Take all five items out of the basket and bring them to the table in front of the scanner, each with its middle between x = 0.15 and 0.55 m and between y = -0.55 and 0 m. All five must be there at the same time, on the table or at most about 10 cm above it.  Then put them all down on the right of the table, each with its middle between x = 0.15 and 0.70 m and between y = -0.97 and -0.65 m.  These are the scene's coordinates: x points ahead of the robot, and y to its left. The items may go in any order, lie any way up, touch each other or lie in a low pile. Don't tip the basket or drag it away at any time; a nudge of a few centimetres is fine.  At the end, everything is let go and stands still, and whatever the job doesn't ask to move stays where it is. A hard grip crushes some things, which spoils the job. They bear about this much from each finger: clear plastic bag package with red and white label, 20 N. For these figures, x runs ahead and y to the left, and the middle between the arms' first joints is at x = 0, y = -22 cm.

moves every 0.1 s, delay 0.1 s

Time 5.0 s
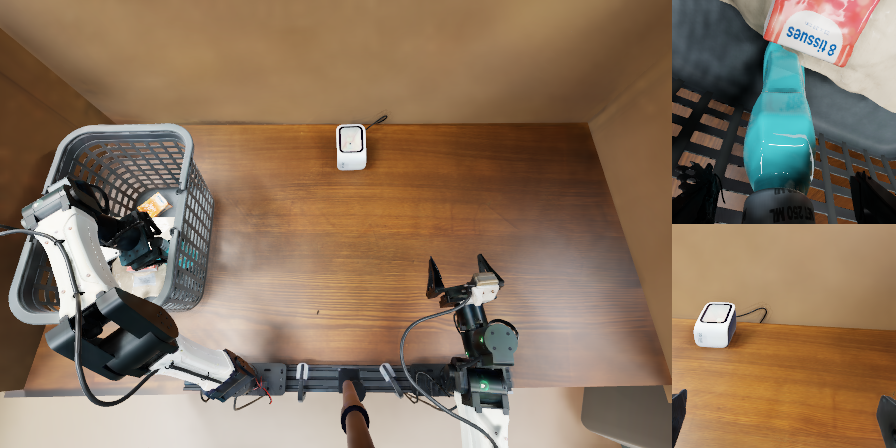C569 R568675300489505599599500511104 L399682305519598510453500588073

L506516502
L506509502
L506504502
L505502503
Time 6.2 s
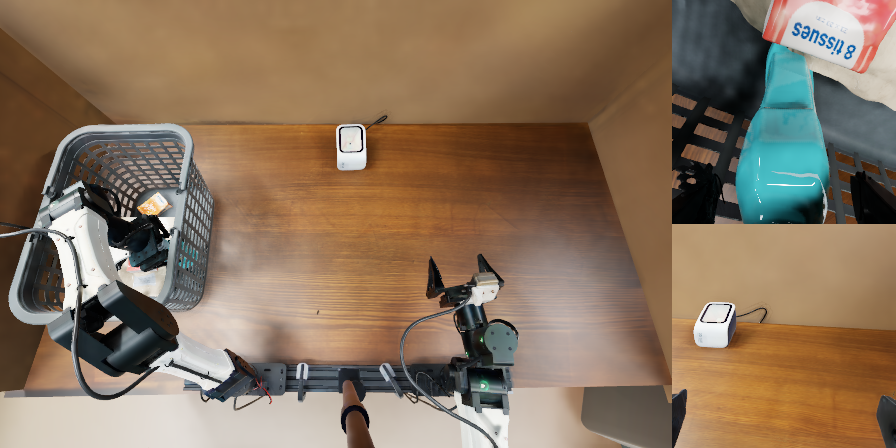C569 R568675300489505599599500511104 L401686306521597508454502589051

L499500500500500500474
L499500500500500500485
L499500500500500500486
L499500500500500500486
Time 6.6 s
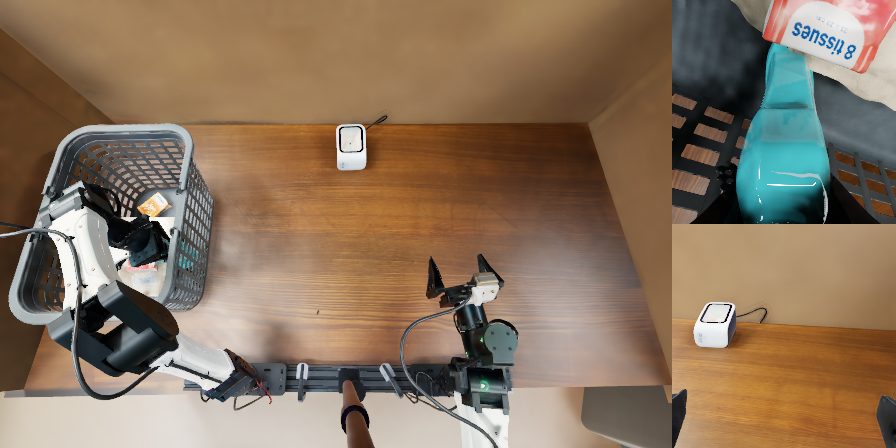C569 R568675300489505599599500511104 L401686306521597508454503589039

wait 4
L500489500
L499479500
L497458502505500504490
L494439505512500509490
L492424507518500515490
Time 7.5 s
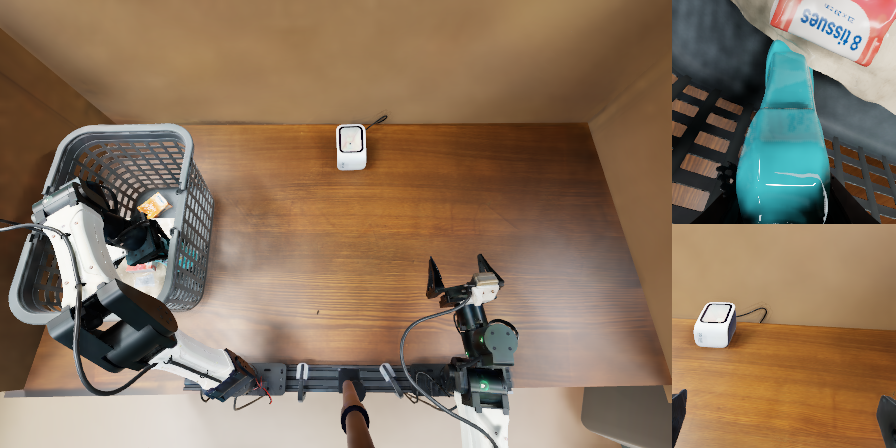C569 R568675300489505599599500511104 L402682305523597506454505589039

L492413506523501520490
L495404505526502523490
L499402502526502523490
L508401503527505524490
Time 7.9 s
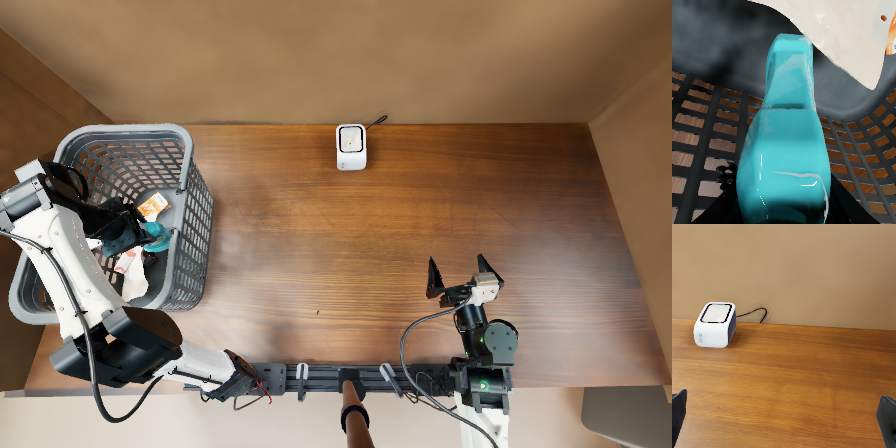C569 R568675300489505599599500511104 L398658309505596528456477587039

L517400503527507524490
L533405503526512521490
L543411503525515519490
L557430504521519514490
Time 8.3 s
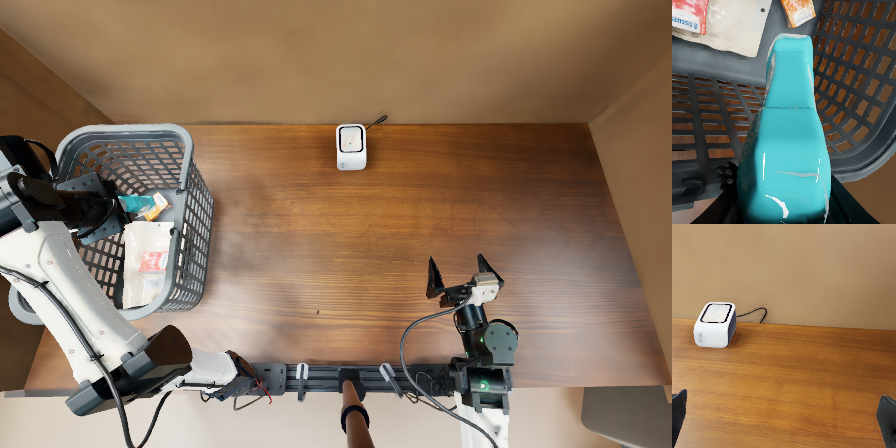C569 R568675300489505599599500511104 L406632314492586550471450581039

L566445504517522511490
L574468504511525505490
L578484504506527502490
L577505503499527499490
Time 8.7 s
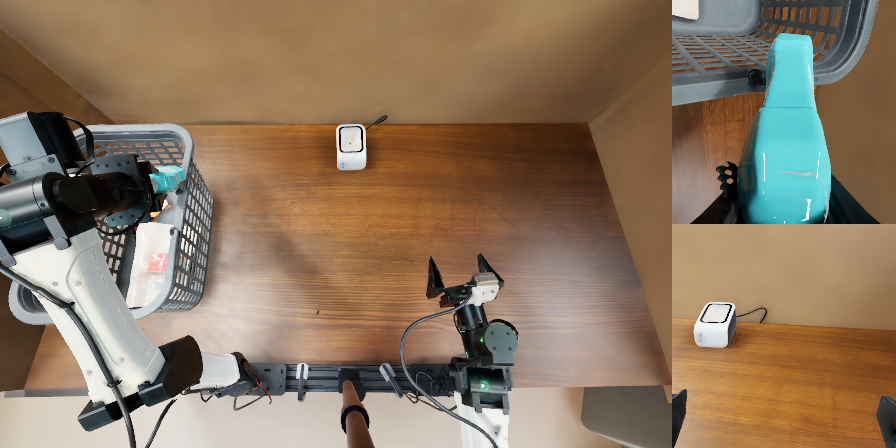C569 R568675300489505599599500511104 L425625318501581558493442581039

L576521503493526497490
L569535503488522497490
L563543506486520497490
L556554509482516498490
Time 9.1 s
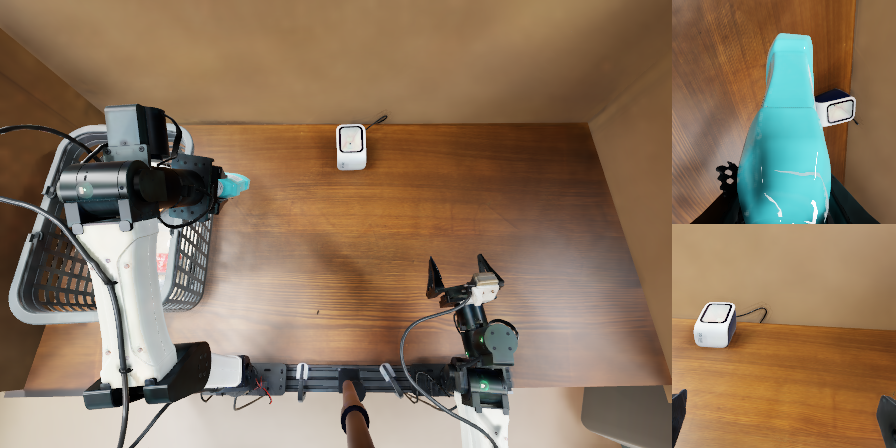C569 R568675300489505599599500511104 L451635320519588544516453587039

L552558510481514498490
L547559509481511499490
L544558508481509500490
L539555506483507501490
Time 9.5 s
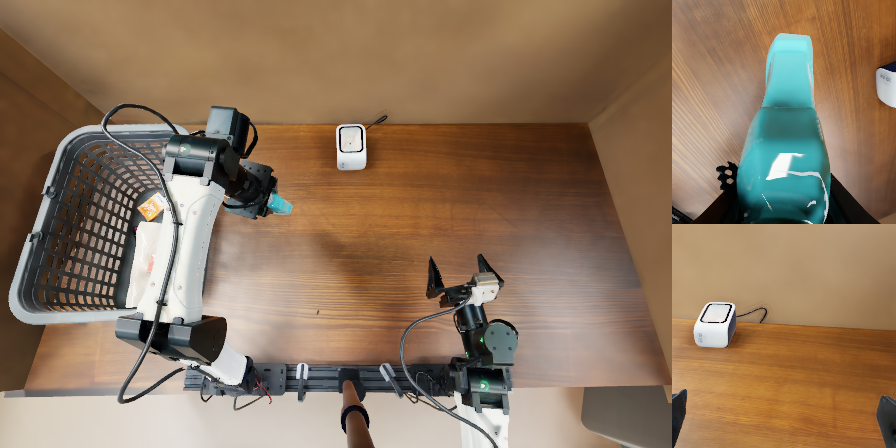C569 R568675300489505599599500511104 L468658324523596516531477592039

L535552505485506502490
L526545504488504502490
L520540503490503502490
L512534501494501501490
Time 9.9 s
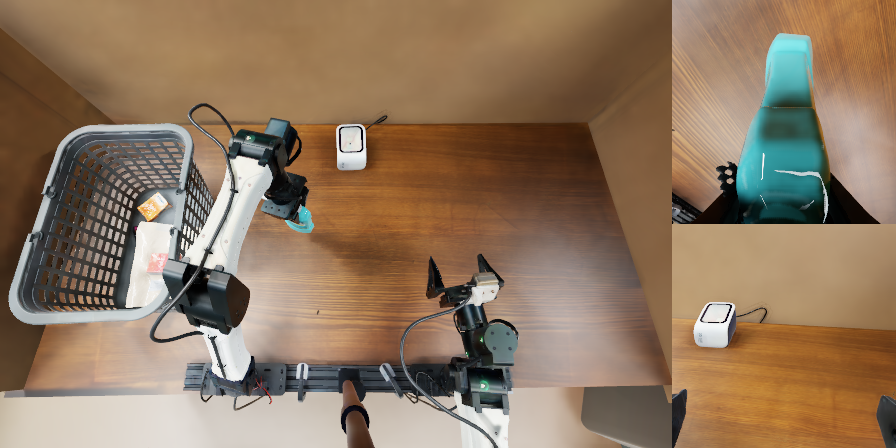C569 R568675300489505599599500511104 L480680326520598492539499592039

L508529500496500501490
L504521498
L503516498
L502511498
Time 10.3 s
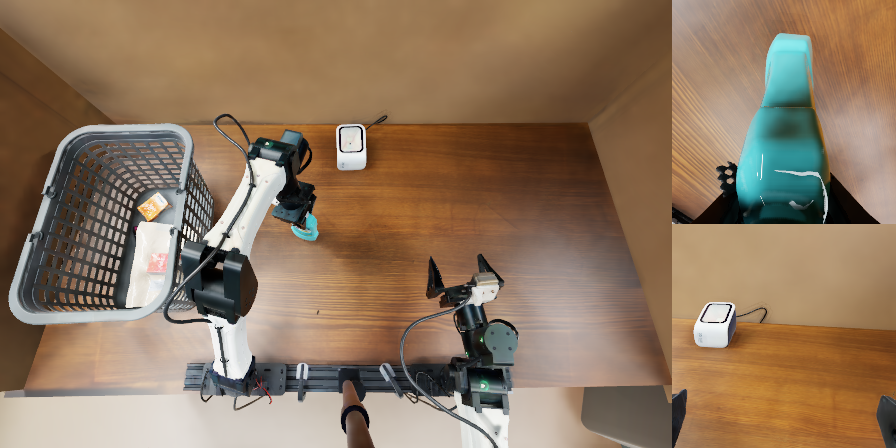C569 R568675300489505599599500511104 L481691326519597488539503592039

L502508498
L502502499
L502502498
L502502498
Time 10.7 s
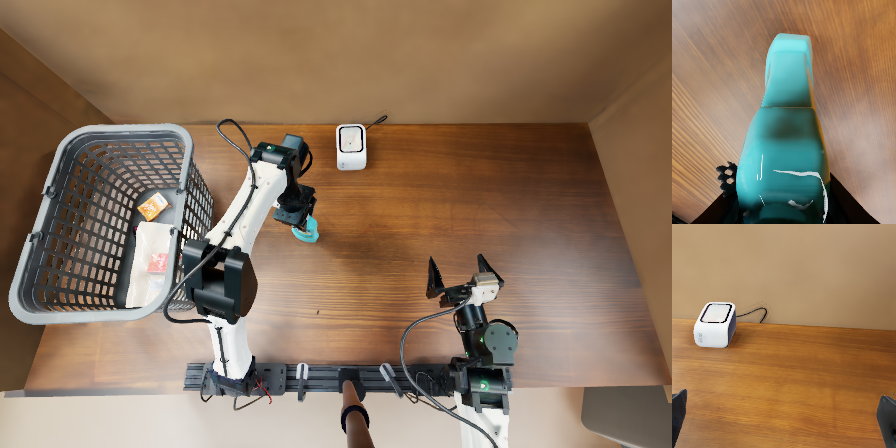C569 R568675300489505599599500511104 L481692326519597488539503592039

L502502499
L502502499
L502502499
L502502499
L502502499
L502502499501500500530
L502502499501500500530
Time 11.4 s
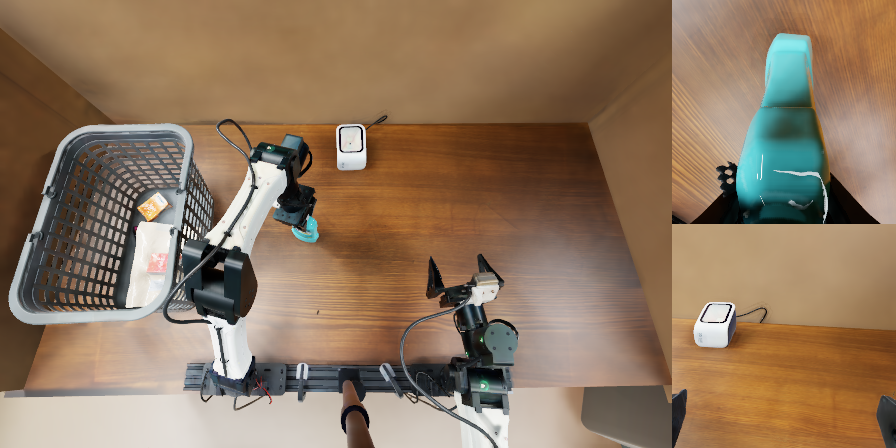C569 R568675300489505599599500511104 L481693326519597489539503592044

L501500498500500500518
L501497498
L501497499
L501497499
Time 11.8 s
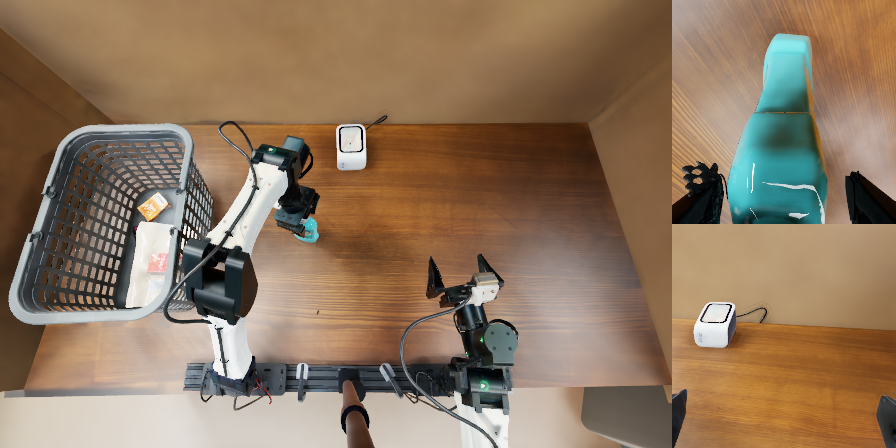C569 R568675300489505599599500511104 L481694326519597488539503592068

L498487500502500499500
L496476501503500499500
L494456504505500498500
L492437509509500497500
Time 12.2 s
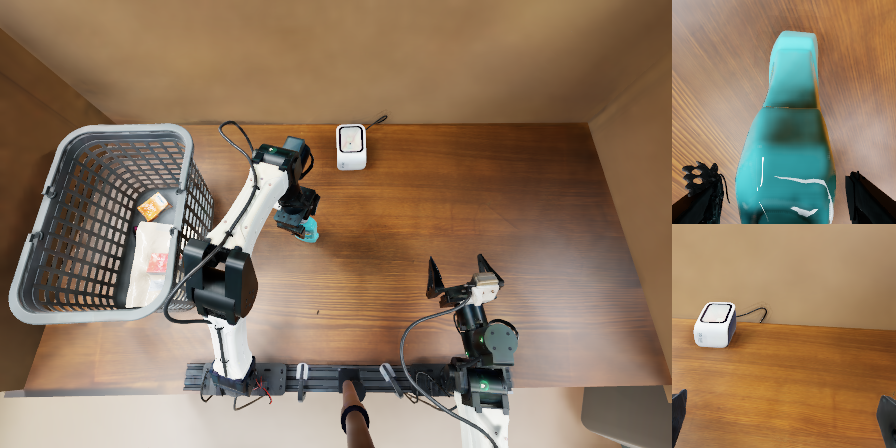C569 R568675300489505599599500511104 L481692325519597487539505592068

L485427511517500496500
L476426508523500496500
L456426499525499500500
L441426493526499504500
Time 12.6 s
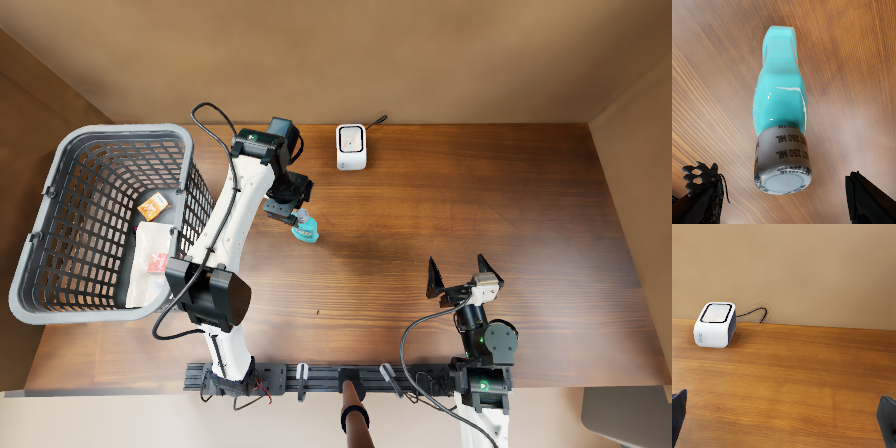C569 R568675300489505599599500511104 L478674326522598500538492592068

L430434487524497510506
L424444483520496514506
L421454479516494517507
L419458479514492518505
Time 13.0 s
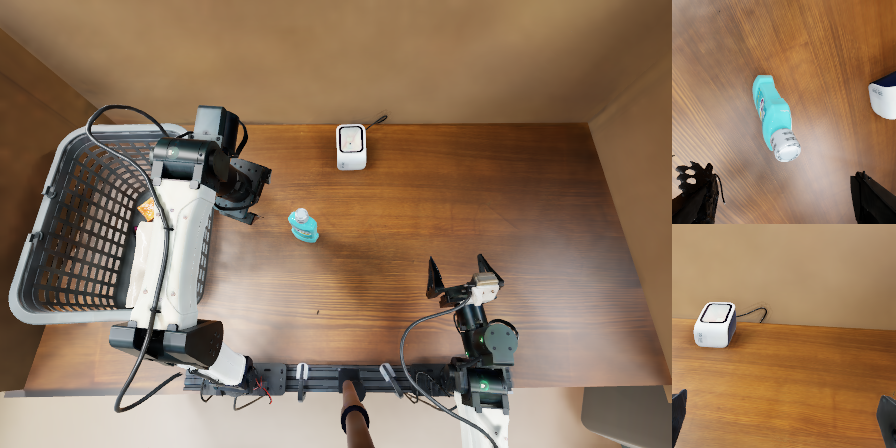C569 R568675300489505599599500511104 L457652324515595526533470589074

L417462477511490519507
L415464476509488520505
L415476476505488519500
L417486474500487517500
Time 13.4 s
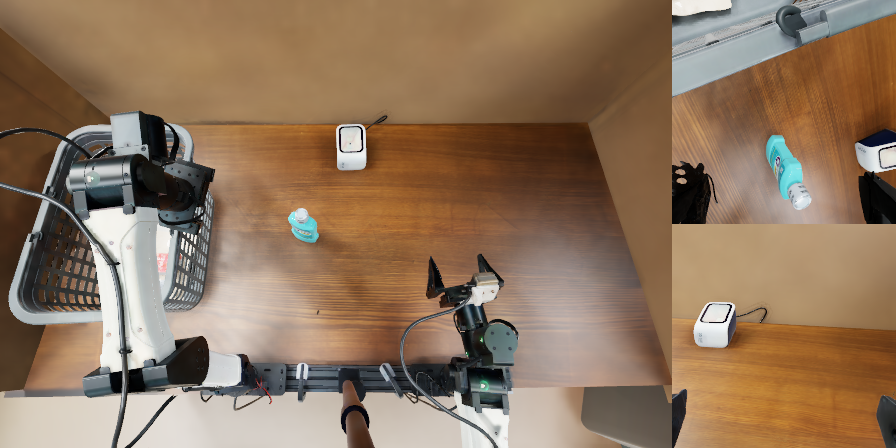C569 R568675300489505599599500511104 L431643318496593536525466591082

L426507473493488512500
L433523475489490508500
L445542478485492503500
L452553482483493499500
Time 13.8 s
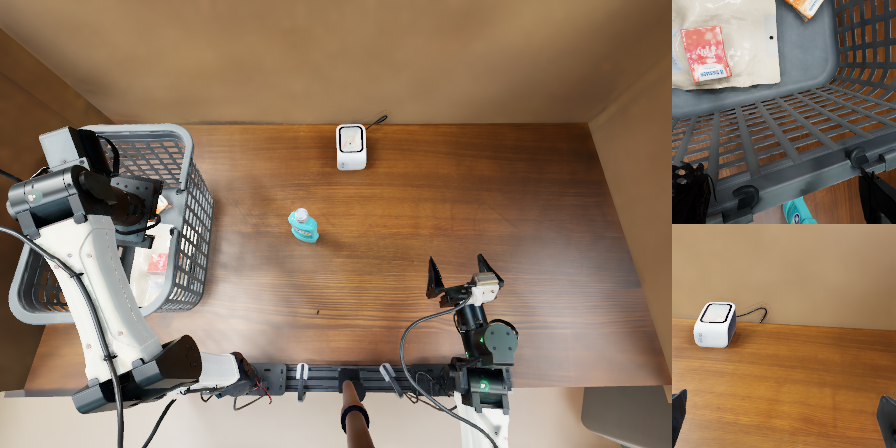C569 R568675300489505599599500511104 L406648309482595527511475596082

L460561484482495496500
L464563484483495494500
L469560485485497494500
L473557486487497494500
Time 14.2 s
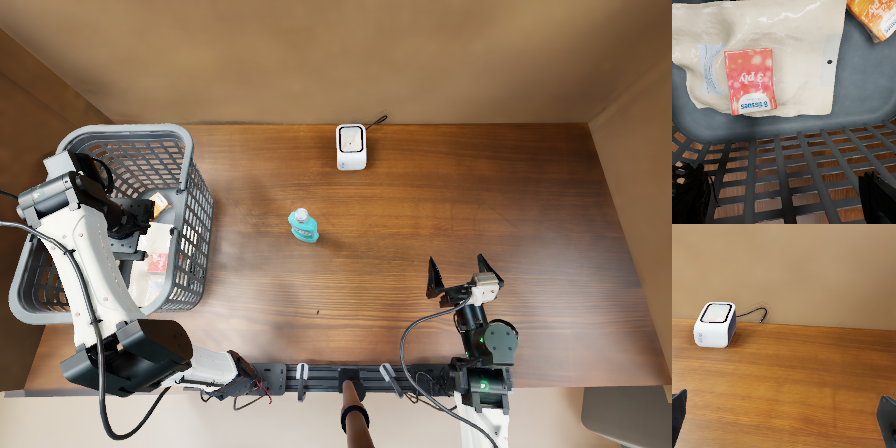C569 R568675300489505599599500511104 L397667305488599510503490599082

L479549489490499496500
L483542490493499497500
L488530492495500499500
L490523493496500500500
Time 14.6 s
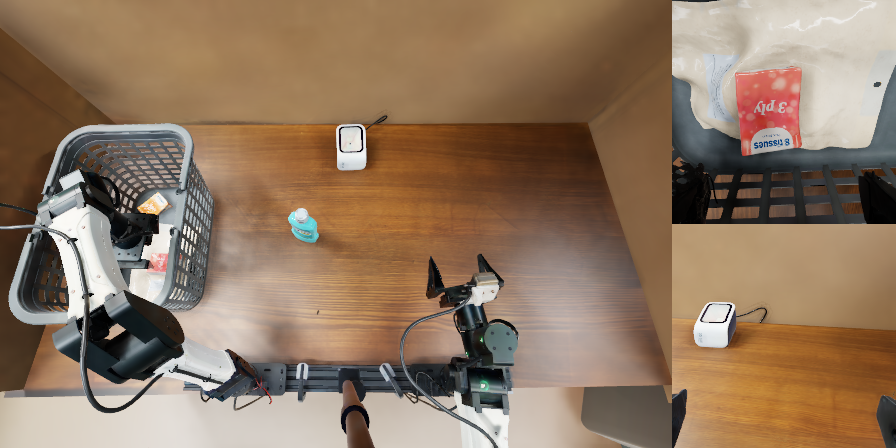C569 R568675300489505599599500511104 L392684303494600501500499600082

L492514495
L493508494
L492505495
L492504495
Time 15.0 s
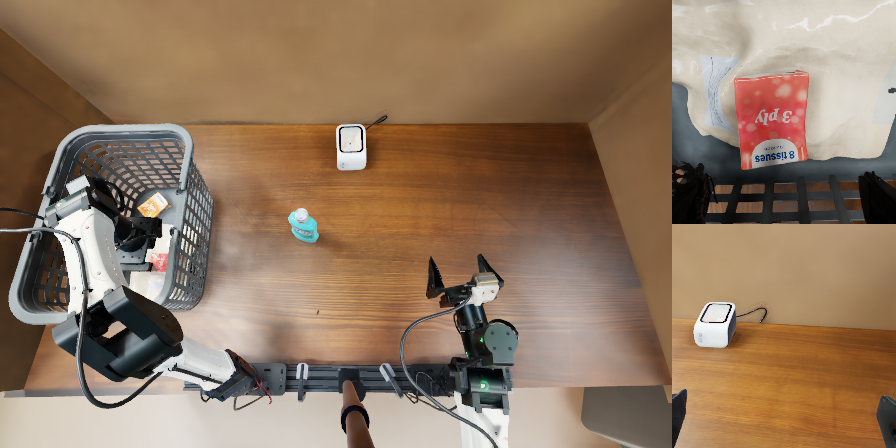C569 R568675300489505599599500511104 L392686303494600500500500600082

L492503495
L492503495
L493503496
L496503498
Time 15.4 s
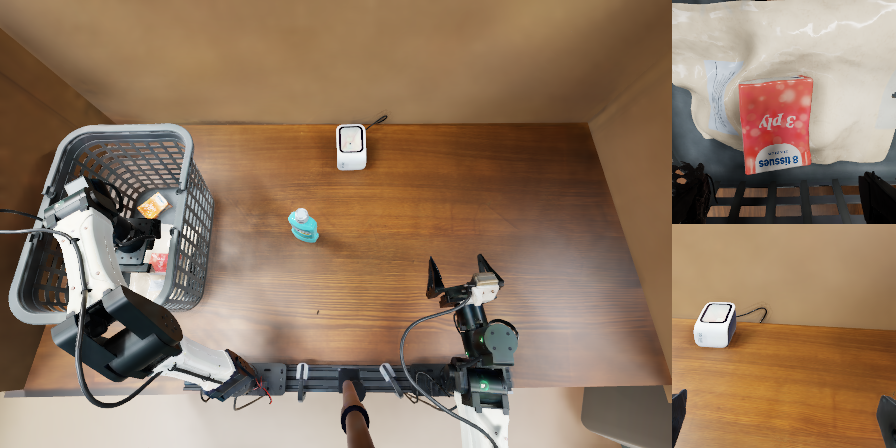C569 R568675300489505599599500511104 L391686302494600499500501600082

L498501499
hold
hold
hold
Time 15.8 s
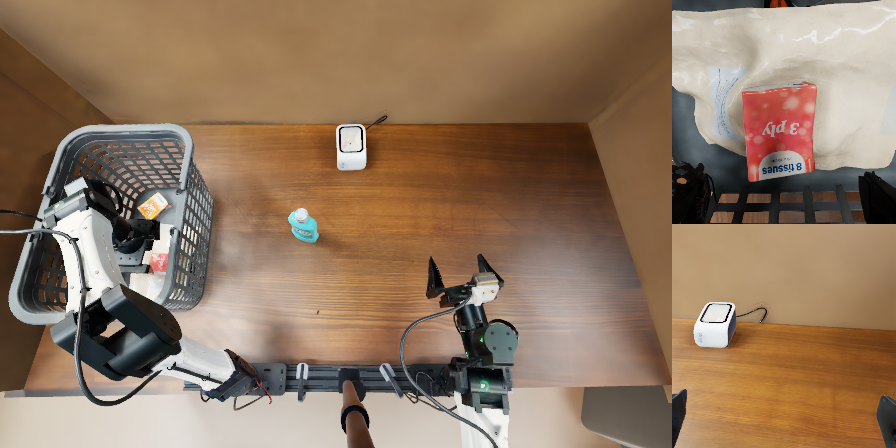C569 R568675300489505599599500511104 L390687301493600498501502600082

hold
L500507500497500499500
L501514499493499499500
L500527498490498499500
L501533498488498499500
L501532497492498500500
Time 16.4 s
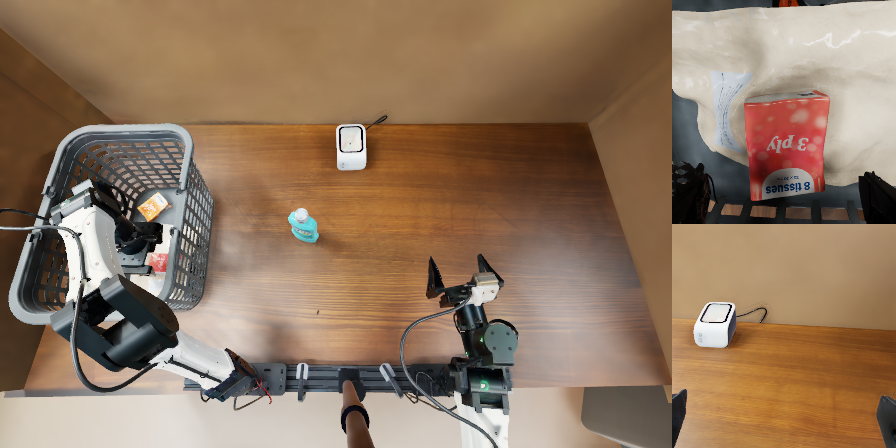C569 R568675300489505599599500511104 L389694300495599489500511599082

L502529499496499501500
L503520499
L504515500
L504509500
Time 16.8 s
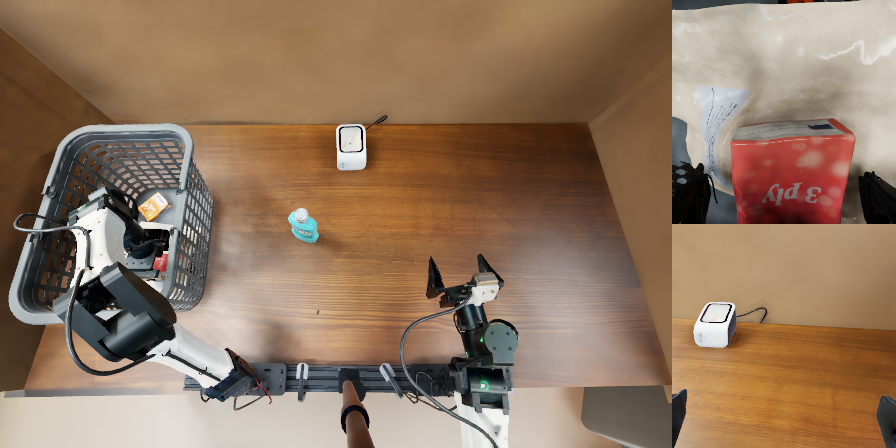C569 R568675300489505599599500511104 L388703299494599486499514599082

L504505501
L504502502
L503501502
L503501502
L503501502
L503501502
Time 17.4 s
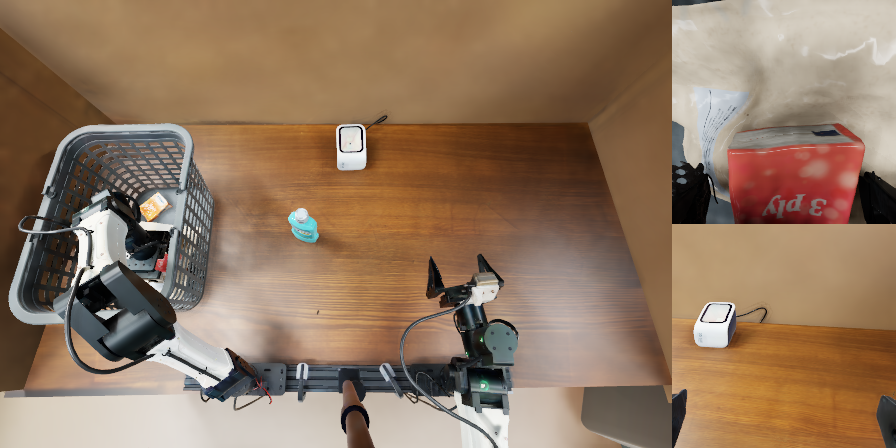C569 R568675300489505599599500511104 L389703299495599485499515599082

L503501502
L502501501
hold
hold
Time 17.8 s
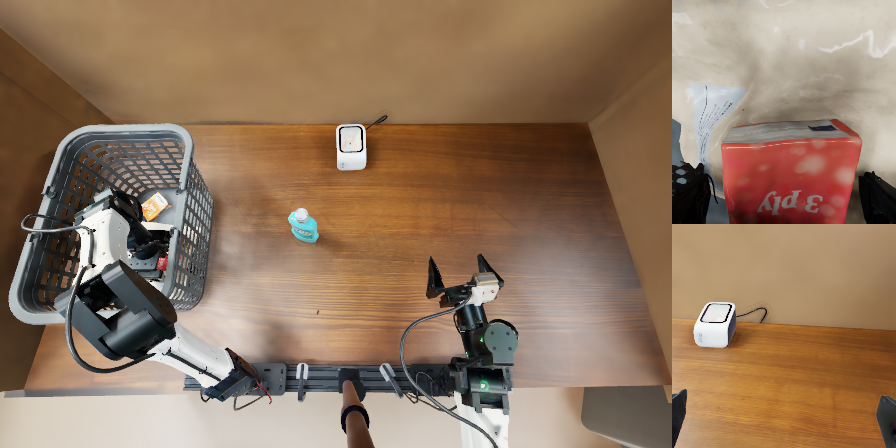C569 R568675300489505599599500511104 L389704299495599485499515599082

hold
L500500500500500500462
L500500500500500500462
L500500501500500500483
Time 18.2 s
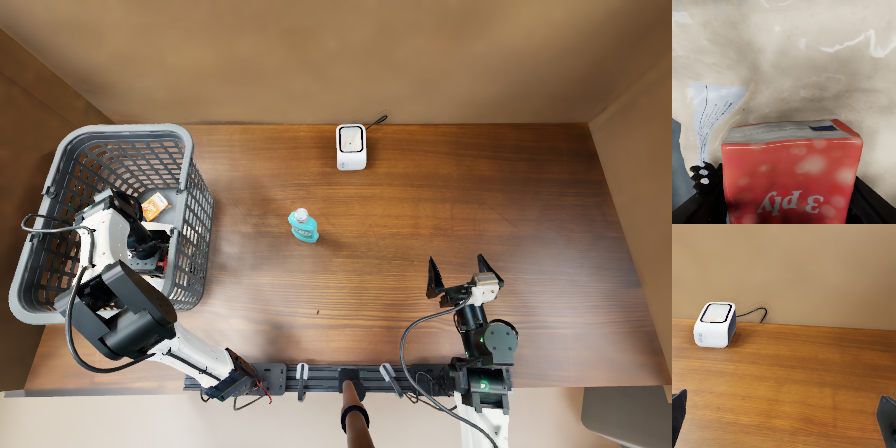C569 R568675300489505599599500511104 L389704299495599485499515599048

hold
hold
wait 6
L500489500500500500495
L500478500500500500495
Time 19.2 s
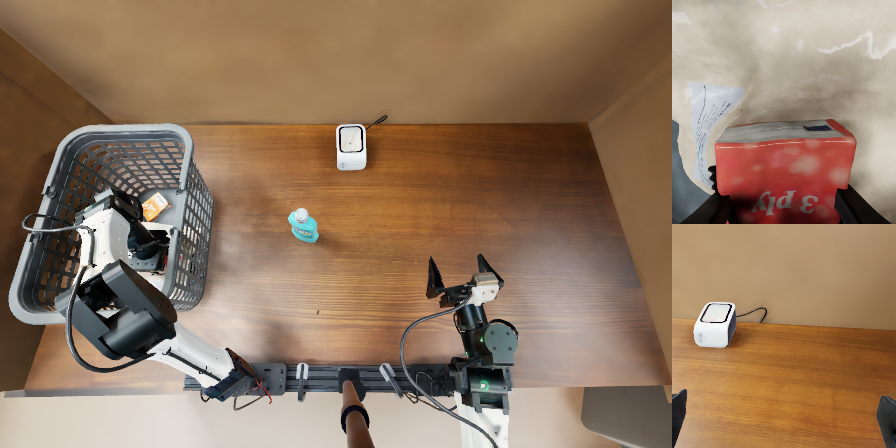C569 R568675300489505599599500511104 L390704299495599485499515599045

L499458502502500502495
L498442504505500505506
L500429505510501509500
L501418504515501513500
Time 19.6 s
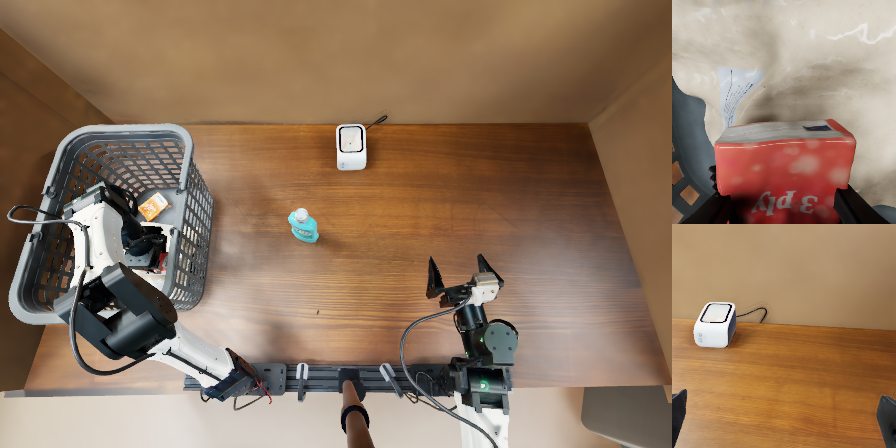C569 R568675300489505599599500511104 L391693299496598483499517599045

L504410502518501516500
L507410499519501517500
L512414497518502517500
L516417495518503516500
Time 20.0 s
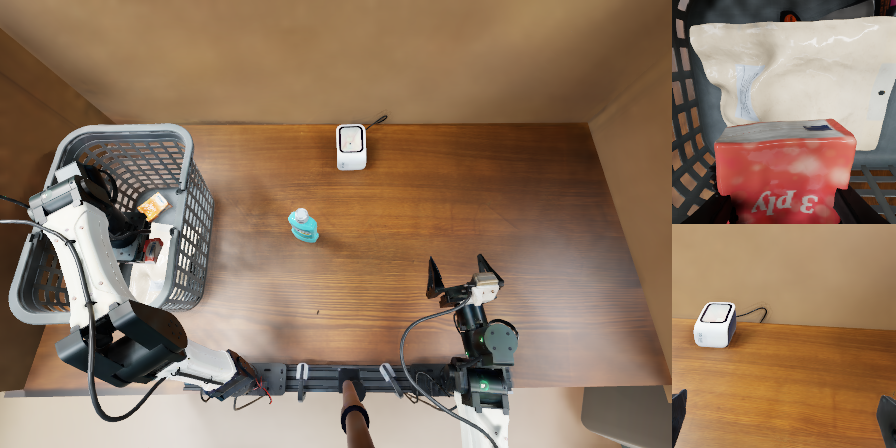C569 R568675300489505599599500511104 L393671300483598498500502600045

L525421494519505515500
L532423492520506515500
L546436490519510512500
L554448488517513509500
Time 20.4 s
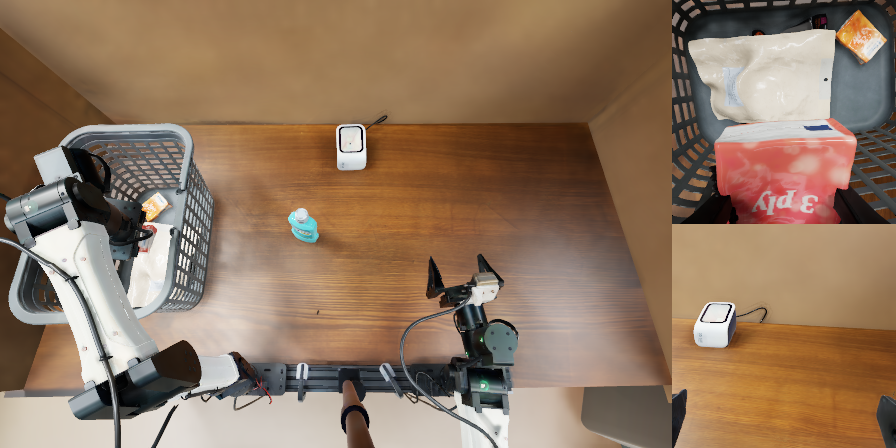C569 R568675300489505599599500511104 L402649300470594517509485598045

L567471485512518504500
L575491483508521500500
L578513483502524497500
L575524483499525496500
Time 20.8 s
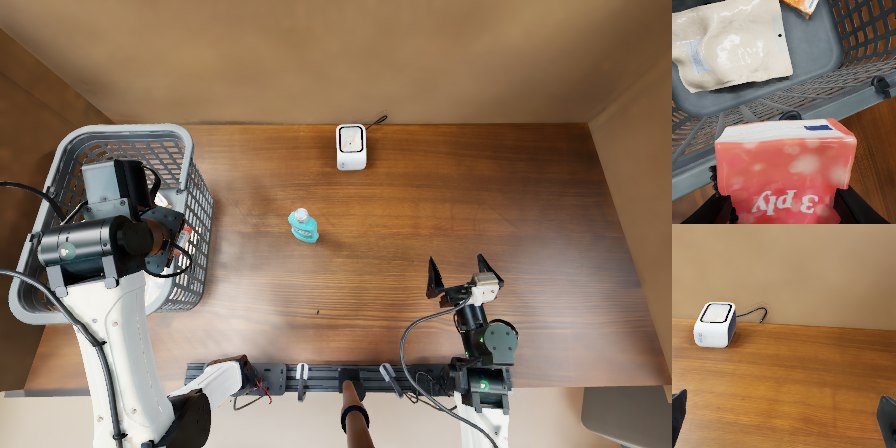C569 R568675300489505599599500511104 L426641298473590535533474591045

L570534485497524496500
L567540486497524496500
L563547485495522495500
L560550484494520495500
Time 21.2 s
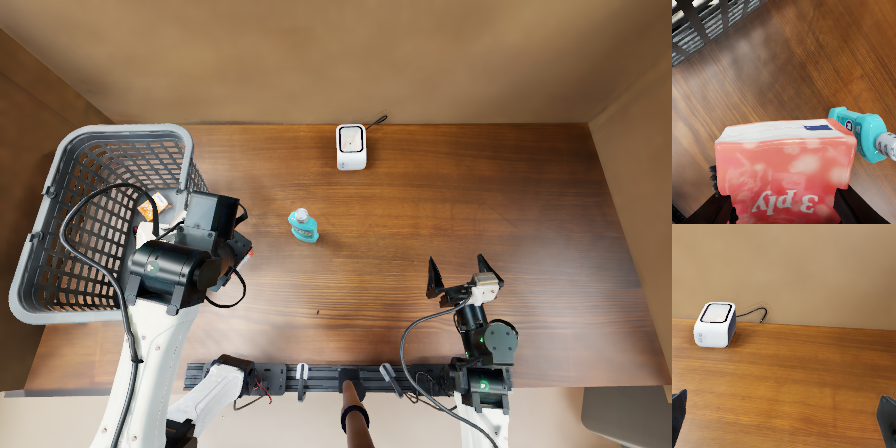C569 R568675300489505599599500511104 L454656294489593536563479575045

L557554484493518495500
L556557484492516495500
L553560483491514496500
L552564483489512498500
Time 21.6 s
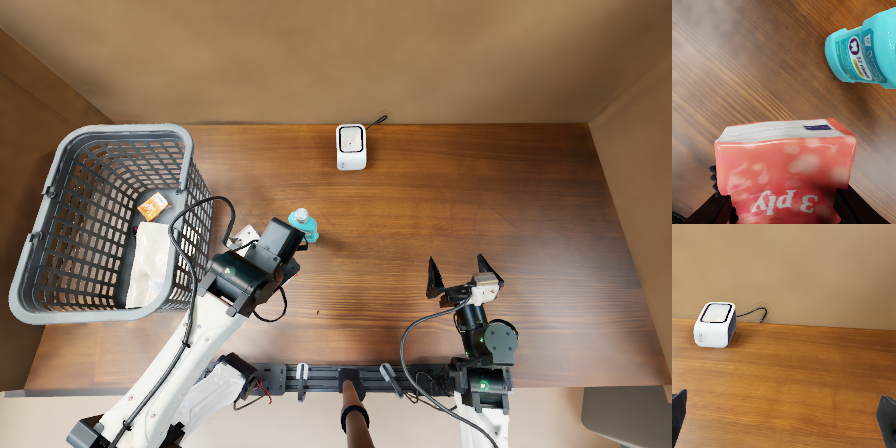C569 R568675300489505599599500511104 L472674291497595531576482562045

L547565483489509499500
L544564484489507499500
L534558486490505499500
L527554487491503499500
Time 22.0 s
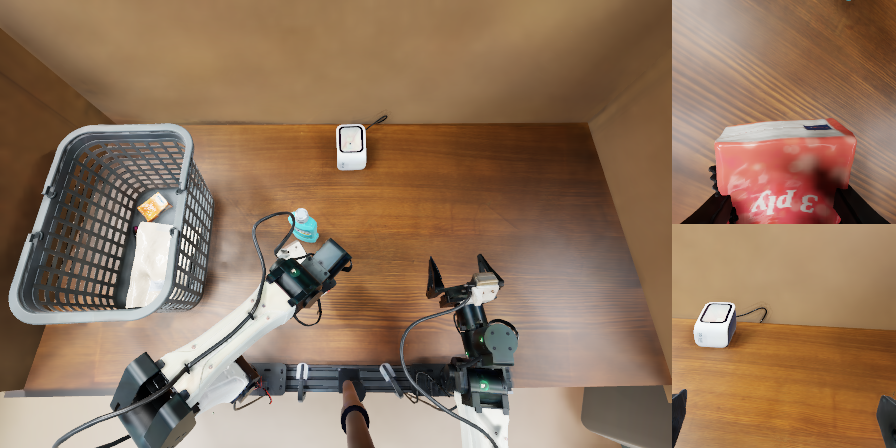C569 R568675300489505599599500511104 L490699287500598521584489553045

L516545489494502499500
L510539490495501499500
L504530492497500499500
L502524494
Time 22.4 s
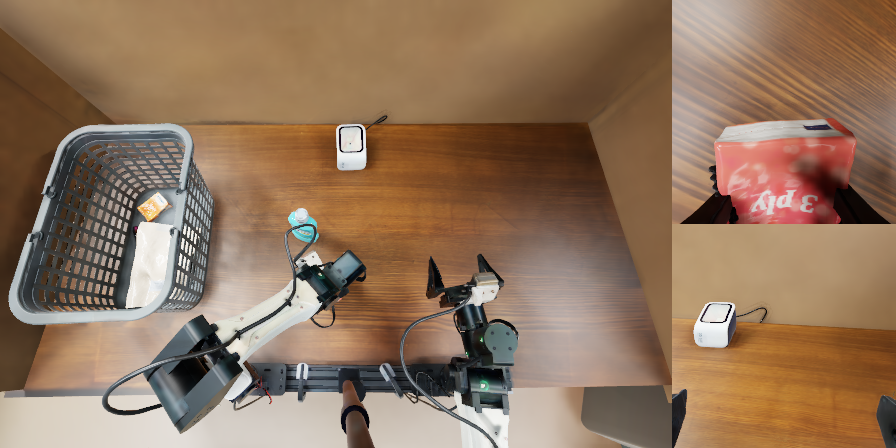C569 R568675300489505599599500511104 L494714286499599517585491552045

L500517494
L499514495
L500508495
L500504496
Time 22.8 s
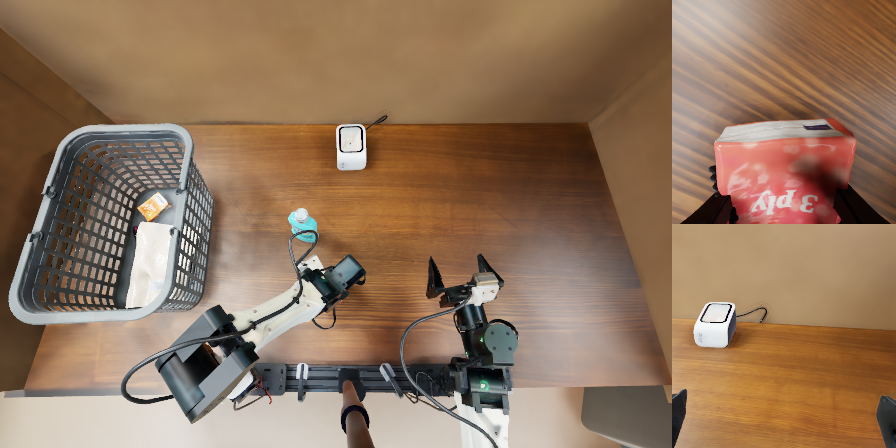C569 R568675300489505599599500511104 L494718285499599517585491553045

L500502496
L500502495
L500502496
L500502495
L500502496
L500502496
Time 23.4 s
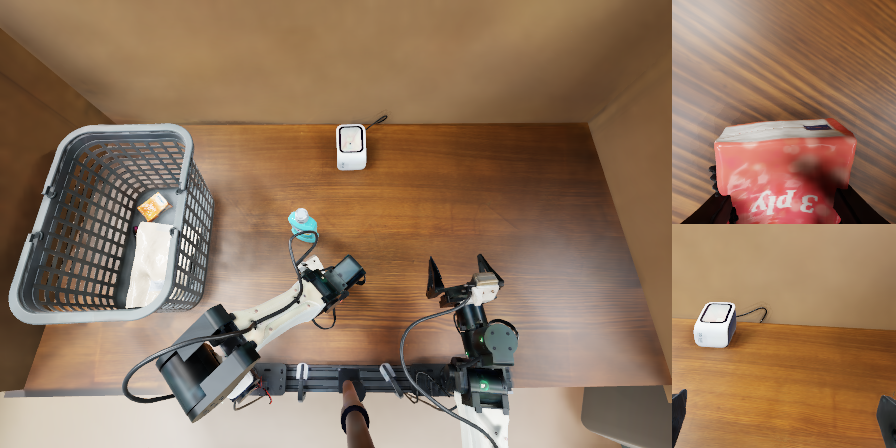C569 R568675300489505599599500511104 L494719285500599517584491553045

L499501496
L499501496498501499534
L499501496498501499534
L499501497498501500516
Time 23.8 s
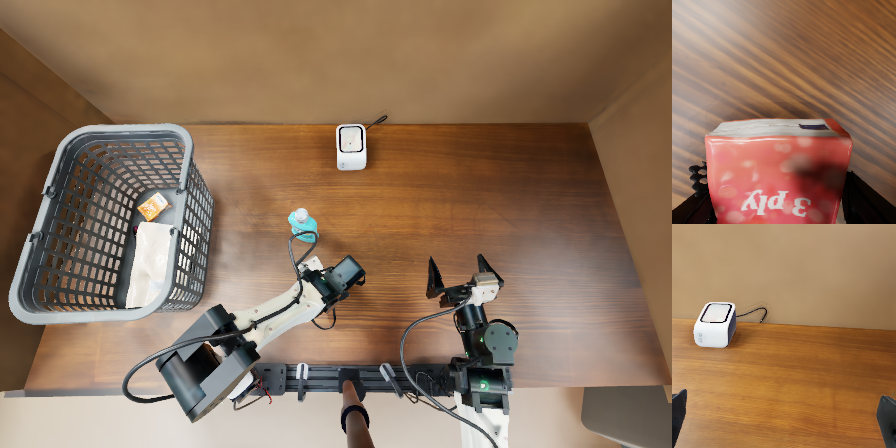C569 R568675300489505599599500511104 L495719285501599517584490553078

L498501498
L498501498
hold
L499490498
L499479497
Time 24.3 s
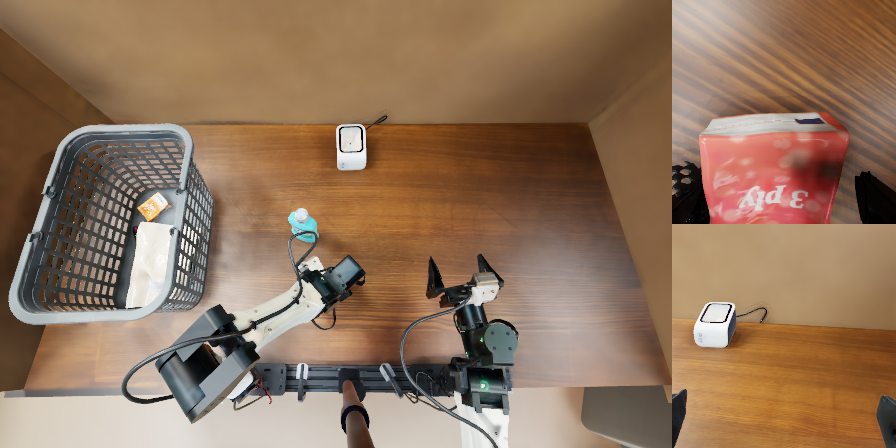C569 R568675300489505599599500511104 L495719284501599516585491552078

L499458500
L504436509507499495500
L498419521512498492500
L486413528514497492500
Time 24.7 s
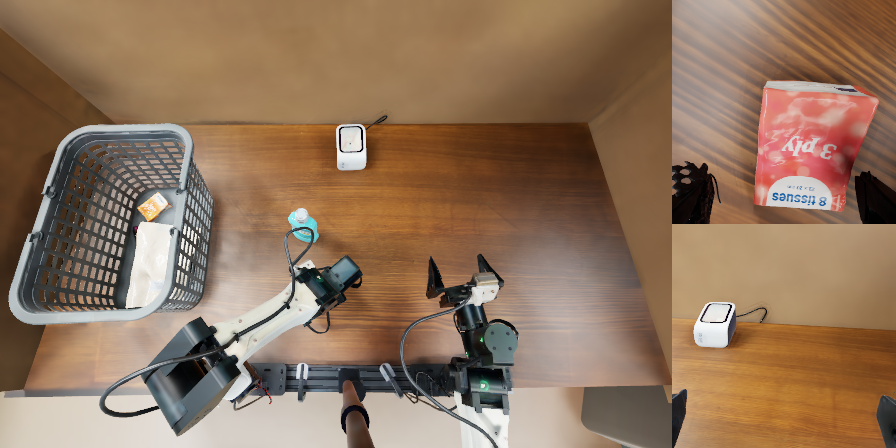C569 R568675300489505599599500511104 L490709279496600509585499553078

L472414532515496494500
L464416535516496495500
L458418536516495497508
L454418536516495499508
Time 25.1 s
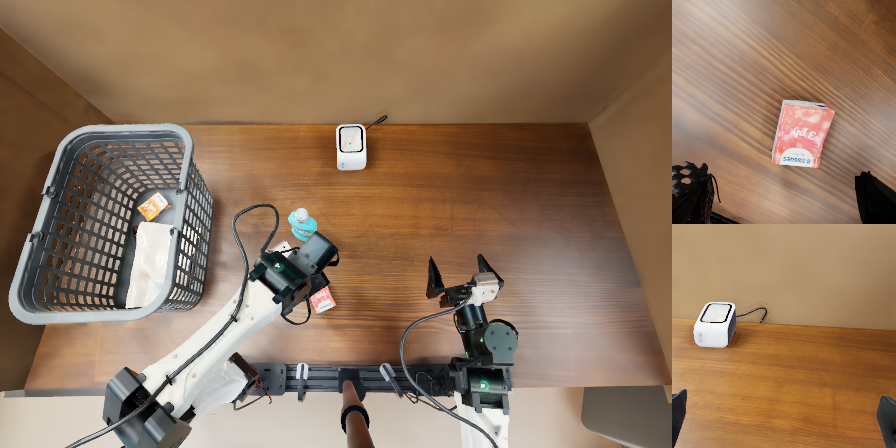C569 R568675300489505599599500511104 L478682286500599517580490559082

L449420535516494502508
L445422534516493503500
L440426533516491505507
L436431532514490507505
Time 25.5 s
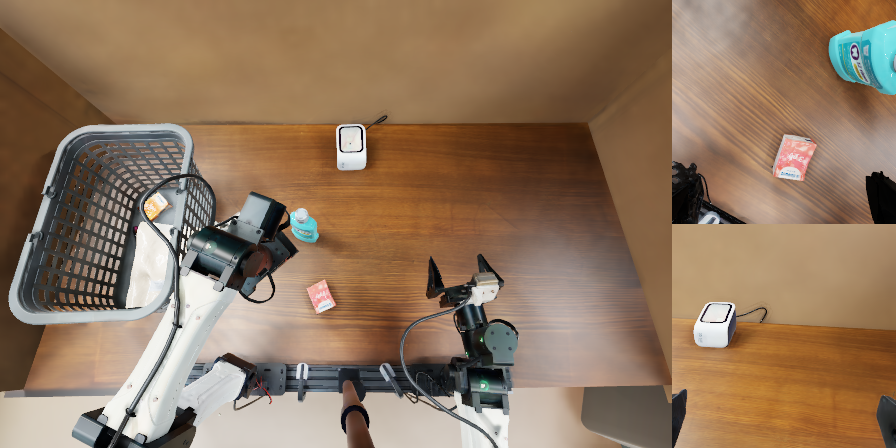C569 R568675300489505599599500511104 L461659296499596527572482567092

L430441532512489509507
L426447532511488510505
L420459531510489511500
L417469530508490511500
